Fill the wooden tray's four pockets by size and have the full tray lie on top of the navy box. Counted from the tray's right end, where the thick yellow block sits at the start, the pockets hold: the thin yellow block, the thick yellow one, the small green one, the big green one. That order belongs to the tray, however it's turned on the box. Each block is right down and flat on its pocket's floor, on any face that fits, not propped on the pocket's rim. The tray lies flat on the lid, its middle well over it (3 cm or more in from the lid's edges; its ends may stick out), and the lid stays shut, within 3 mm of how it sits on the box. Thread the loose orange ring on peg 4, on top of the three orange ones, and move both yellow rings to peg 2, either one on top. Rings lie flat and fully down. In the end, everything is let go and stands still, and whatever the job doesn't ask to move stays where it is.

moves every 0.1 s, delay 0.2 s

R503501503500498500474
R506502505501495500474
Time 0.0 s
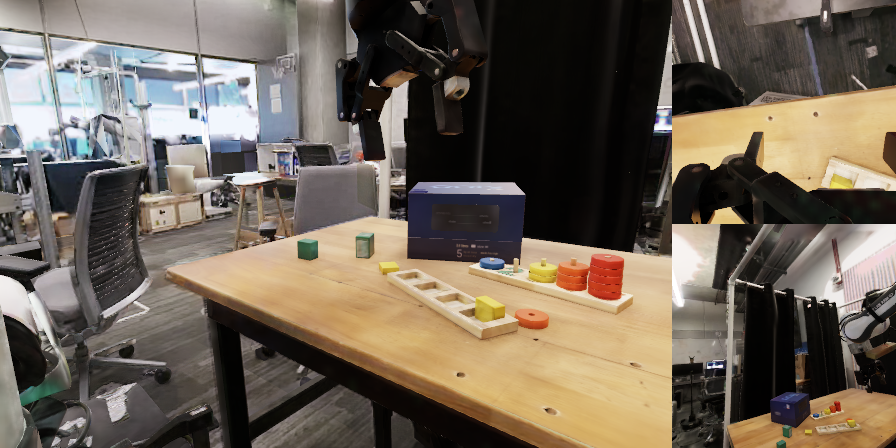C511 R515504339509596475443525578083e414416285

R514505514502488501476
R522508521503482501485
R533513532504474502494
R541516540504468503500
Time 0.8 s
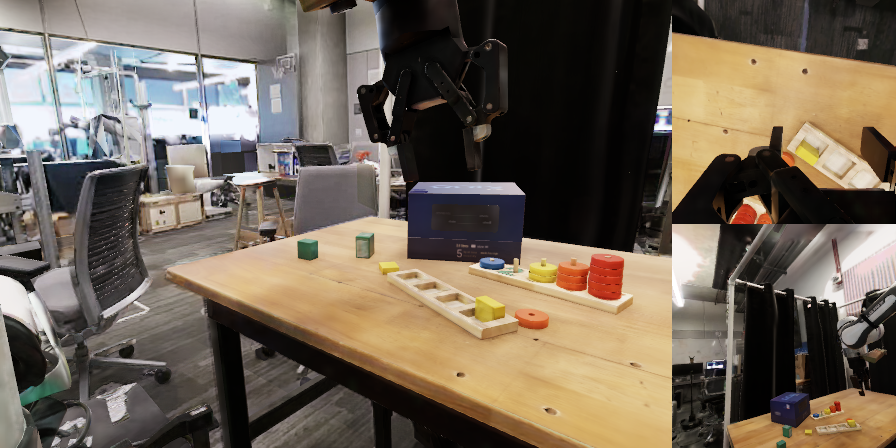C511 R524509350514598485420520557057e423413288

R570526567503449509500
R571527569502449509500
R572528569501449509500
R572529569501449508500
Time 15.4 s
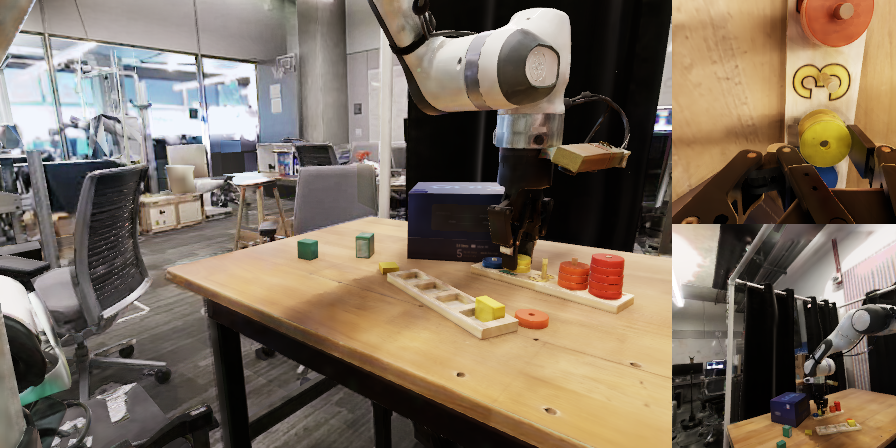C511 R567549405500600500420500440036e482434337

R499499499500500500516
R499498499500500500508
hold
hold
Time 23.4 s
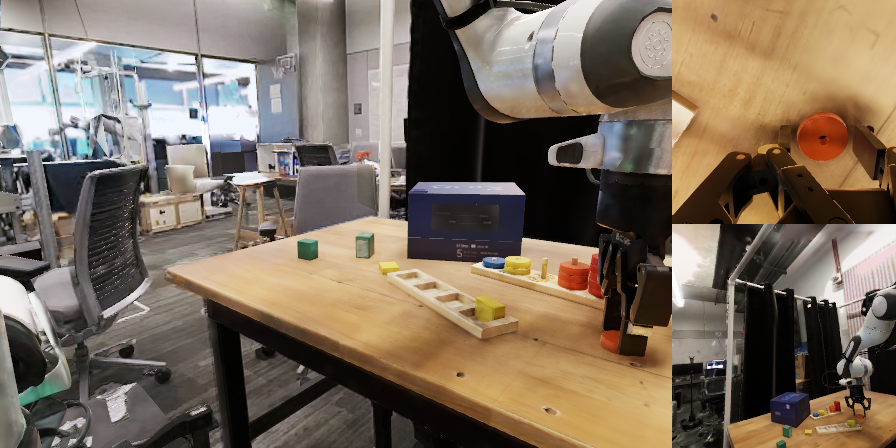C511 R573553352500600500471500404047e480424317

R499500500500500500464
R499500500500500500464
R499500500500500500464
hold
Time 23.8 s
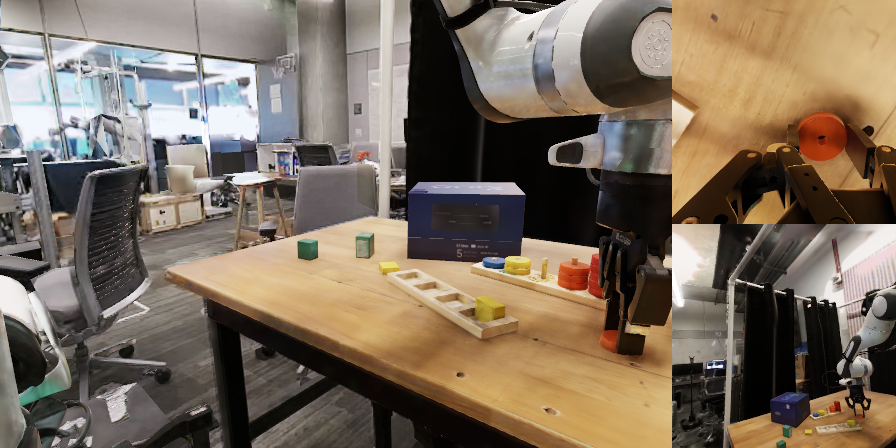C511 R573553352500600500471500404036e480424317

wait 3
R499494500
R499488500
R499470500500503500490
R498454500500506500490
R498445511500514501490
R499442522499522502490
R503456546499530502490
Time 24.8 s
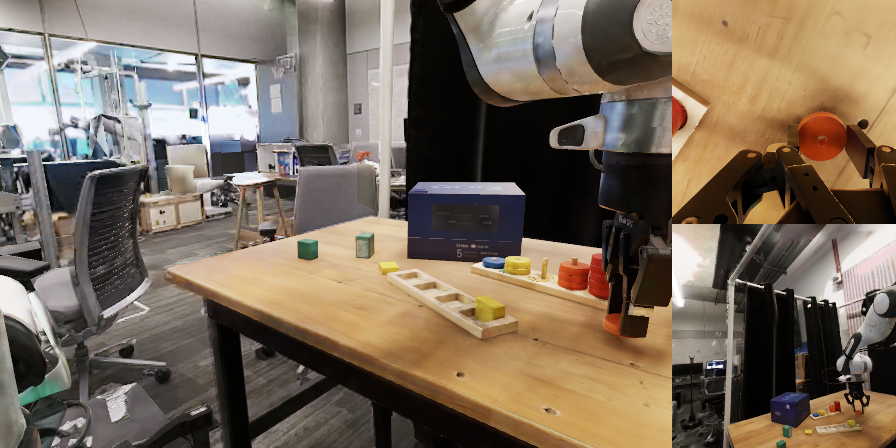C511 R573547353501600501469501405036e477422316

R506472564499535502490
R509489575499536503490
R512500578499537503490
R516508567498530504490
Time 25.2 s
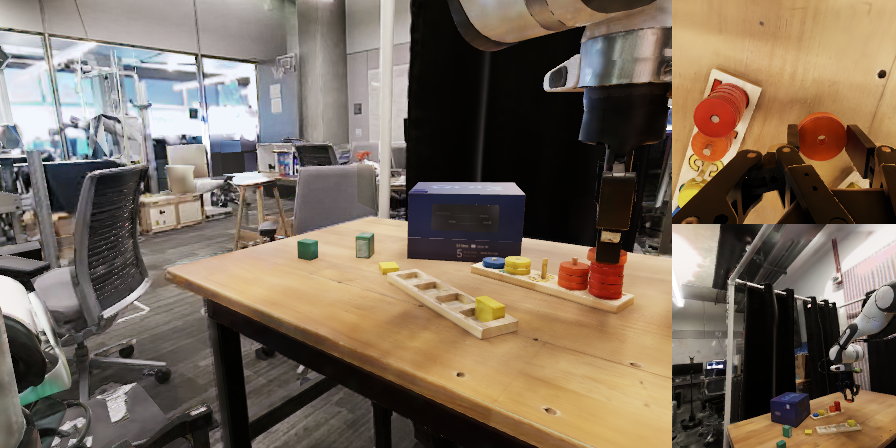C511 R573532366503600502444503417036e473421317

R518511555498524504490
R518515534498516503490
R518517518498511503490
R514516505498507503490
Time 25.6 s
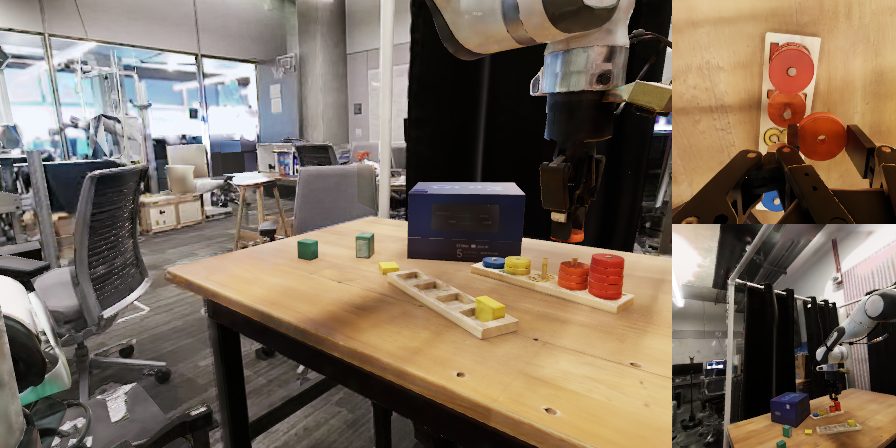C511 R575533386502600502423503436036e478425325

R512514499498504502490
R509510497498503502490
R509507497499503502490
R509505497499503501490
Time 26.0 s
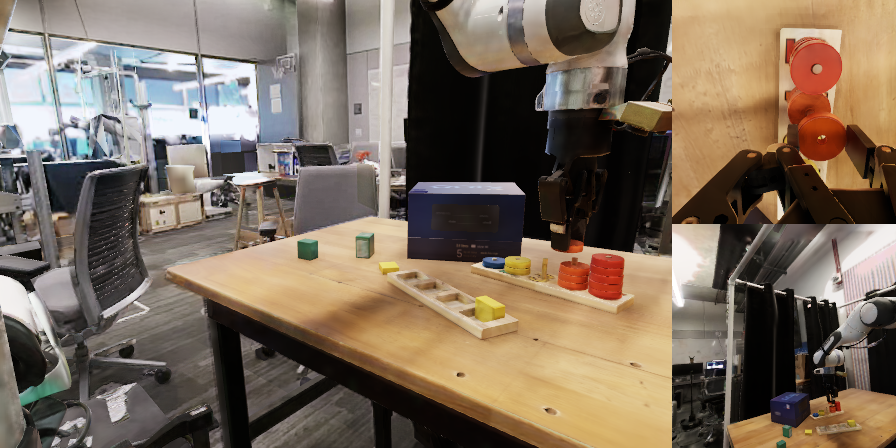C511 R577538389501600501420501440036e482429328

R508504498499503501490
R508503498
R508503499
R508503499
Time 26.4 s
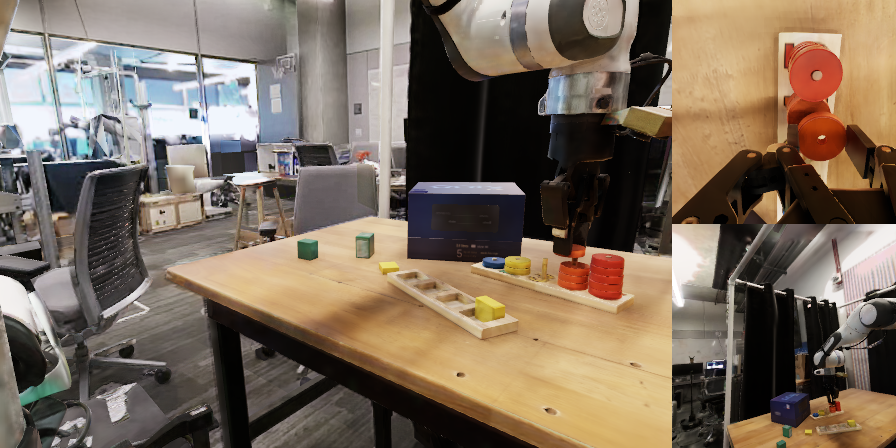C511 R577539389501600500420501440036e483430329

R508503499
R508502499
R506502499
R504501499
R500501500
R499499500
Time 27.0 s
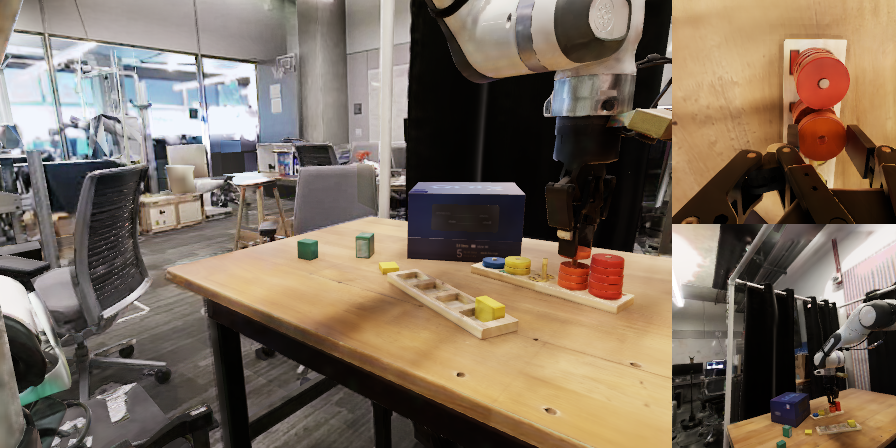C511 R579540388501600500419501442036e484431329

R498499500
R498499500
hold
hold
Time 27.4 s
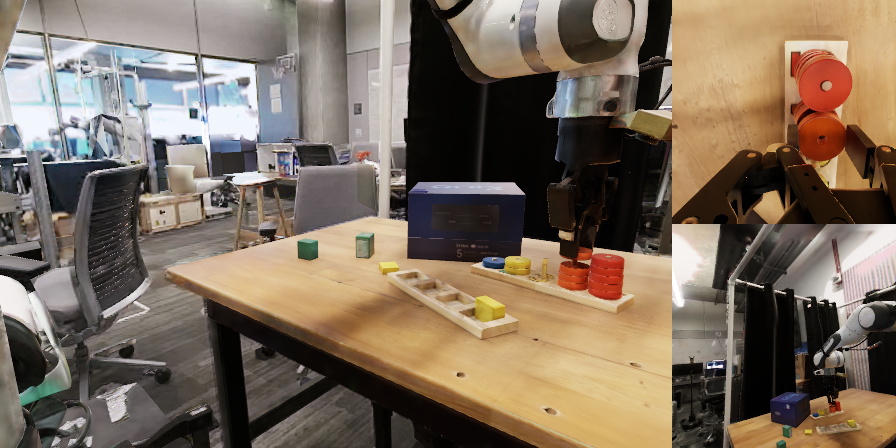C511 R580540388500600500419500442036e485432329

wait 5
R500500499500499500490
R500501500
R500501500
R500502500
R500504500
R500505499
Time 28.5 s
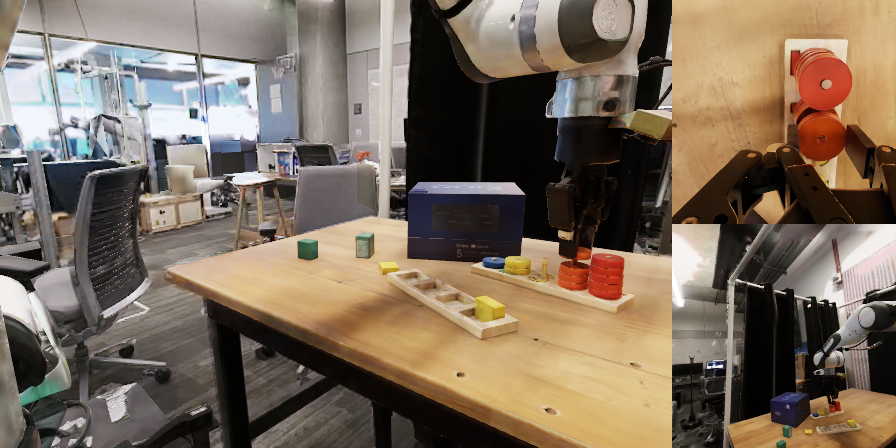C511 R580540389500600500419500442036e485432329

R500507499
R500507499
R500508500
R500506500
R500505501
R501504501
